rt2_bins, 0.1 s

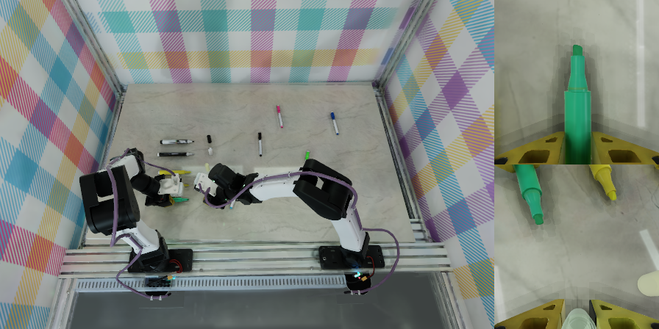R 215 164 25, 19 65 -74, 96 -29 -1, 13. L 209 289 21, -4 -46 -89, -100 0 4, 14. Camera -188 32 982, 48 -1 -88, -2 -100 0

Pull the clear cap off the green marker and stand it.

0 128 128 128 128 128 128 156 128 128 128 128 128 128 166
